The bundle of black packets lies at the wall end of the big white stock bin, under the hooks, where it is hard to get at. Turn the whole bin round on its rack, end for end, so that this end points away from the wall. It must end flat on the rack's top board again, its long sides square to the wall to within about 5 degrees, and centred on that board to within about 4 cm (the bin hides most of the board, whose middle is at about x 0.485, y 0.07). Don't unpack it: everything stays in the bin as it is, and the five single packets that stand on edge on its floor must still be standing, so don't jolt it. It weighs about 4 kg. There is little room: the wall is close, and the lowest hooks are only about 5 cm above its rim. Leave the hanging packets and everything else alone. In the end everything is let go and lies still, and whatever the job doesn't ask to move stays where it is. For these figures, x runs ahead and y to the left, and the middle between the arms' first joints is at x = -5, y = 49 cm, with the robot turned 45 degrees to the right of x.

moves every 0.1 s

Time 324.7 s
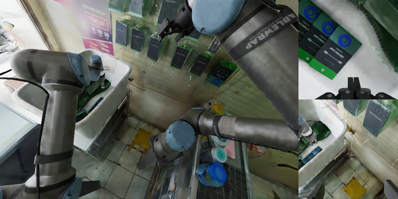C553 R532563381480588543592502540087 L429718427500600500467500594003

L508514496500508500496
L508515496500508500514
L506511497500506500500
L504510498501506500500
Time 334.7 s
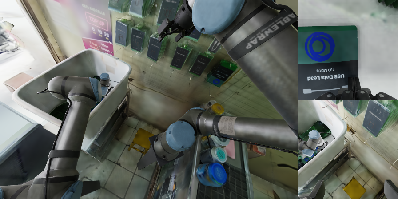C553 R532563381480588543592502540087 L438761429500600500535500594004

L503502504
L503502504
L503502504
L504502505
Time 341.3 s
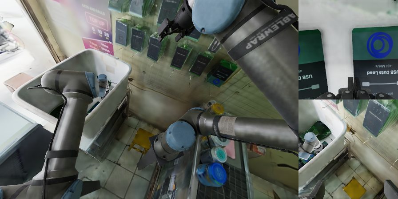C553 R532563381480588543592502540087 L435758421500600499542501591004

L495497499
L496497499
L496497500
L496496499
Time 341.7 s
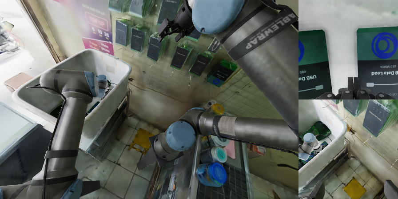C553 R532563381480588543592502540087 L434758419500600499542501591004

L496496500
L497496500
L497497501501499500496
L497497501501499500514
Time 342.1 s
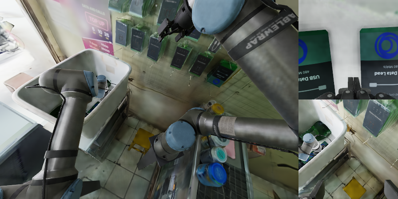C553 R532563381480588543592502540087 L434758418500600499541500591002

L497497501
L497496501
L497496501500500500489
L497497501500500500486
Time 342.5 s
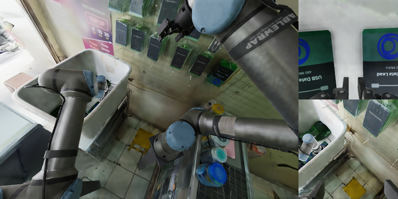C553 R532563381480588543592502540087 L433758417500600499541501591010

L498498501500500500487
L497498502
L497498501
L497499500
L498498500
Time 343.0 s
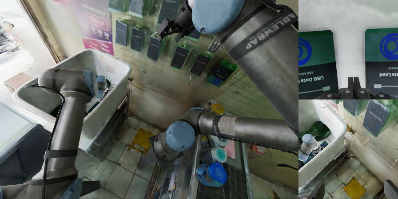C553 R532563381480588543592502540087 L433759417500600499541501591004

L498497502
L498497502
L498496503
L498496503
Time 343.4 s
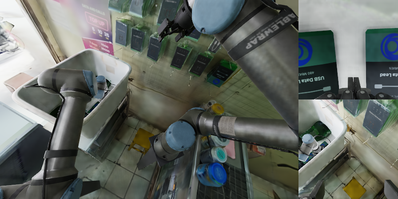C553 R532563381480588543592502540087 L432758417500600499541501591004

L499498502
L499499501
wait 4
L500501501
L501503501
L501504501
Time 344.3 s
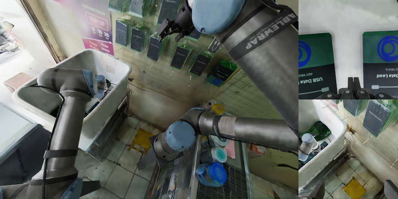C553 R532563381480588543592502540087 L432758418500600500541500591004

L501506499
L501506499
L501506498
L501506498
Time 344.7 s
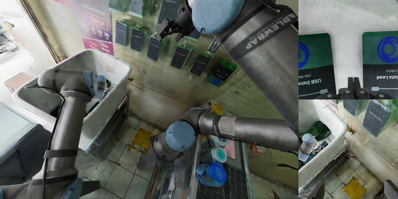C553 R532563381480588543592502540087 L432759418500600500541500591004

L501506498
L501506498
L501506497
L501506498
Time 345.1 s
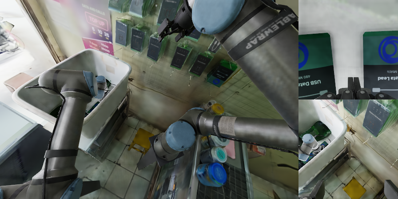C553 R532563381480588543592502540087 L432760418500600500541500591004

L501506498
L501506499
L501506498
L501506498
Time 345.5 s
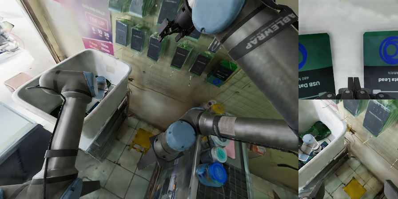C553 R532563381480588543592502540087 L432761418500600500541500591004

L501504498
L501504498
L501503499
L501503498
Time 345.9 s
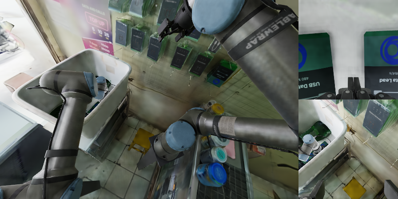C553 R532563381480588543592502540087 L432761418500600500541500591004

L501502499
L501501498
hold
hold
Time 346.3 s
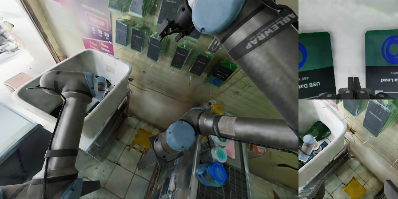C553 R532563381480588543592502540087 L432762417500600499541500591004

hold
L501501501
L501502501
L501503503
L501502504
L502501506
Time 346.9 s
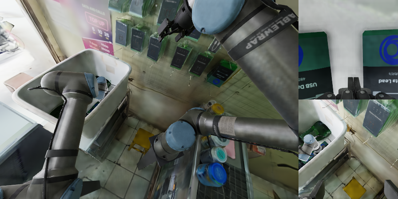C553 R532563381480588543592502540087 L433762418500600499541500591004

L503500507
L504501509
L505501510
L506501512500500500514
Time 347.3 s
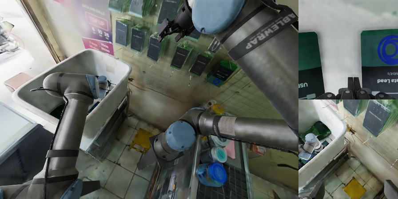C553 R532563381480588543592502540087 L434763422500600499541500591004

L506500512
L505500512500500500507
L505500511500500500495
L505501511
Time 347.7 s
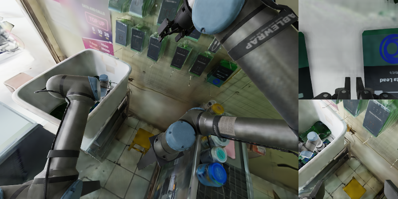C553 R532563381480588543592502540087 L436762426500600500541500591012

L505501511
L505501511500500500508
L505501511500500500508
L503501507500500500507
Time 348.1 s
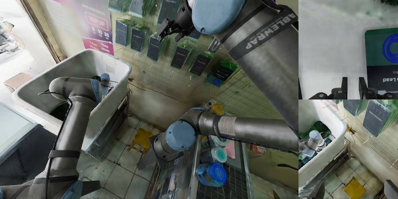C553 R532563381480588543592502540087 L438763430500600500541500591020

L503501506
L503501506
L503501507
L503500507500500500508
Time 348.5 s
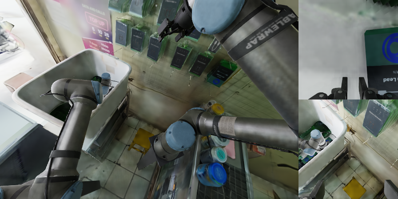C553 R532563381480588543592502540087 L439763432500600500541500591020

L503500506500500500508
L503501506500500500508
L502501504
L502501505
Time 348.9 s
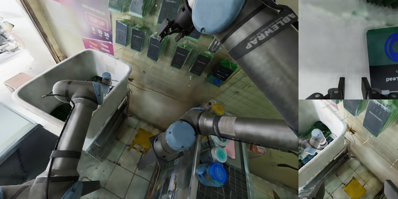C553 R532563381480588543592502540087 L440763434500600500541500591028

L502500504
L502501505
L502501503
L502501504
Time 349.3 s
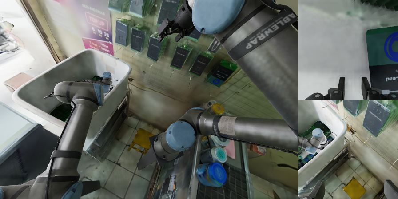C553 R532563381480588543592502540087 L441763436500600500541500591028

L501500502
L501500503
L501500502
L502500503
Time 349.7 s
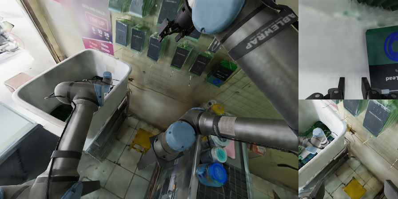C553 R532563381480588543592502540087 L441763437500600500541500591028

L501501502
L501501503
L501501502
L501500502
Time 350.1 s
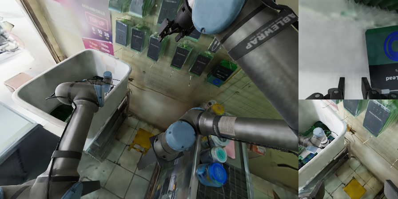C553 R532563381480588543592502540087 L441763438500600500541500591028

L501500502
L501500503
L502501503
L502501502
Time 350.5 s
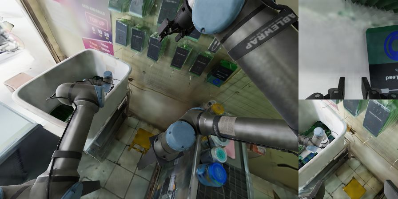C553 R532563381480588543592502540087 L442763439500600500541500591028

hold
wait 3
L500500501
L501500502
L501500503
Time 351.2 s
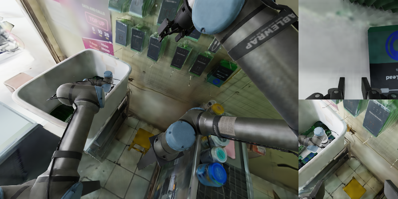C553 R532563381480588543592502540087 L442763439500600500541500591028

L501500502
L501500502
L502500502
L501500502
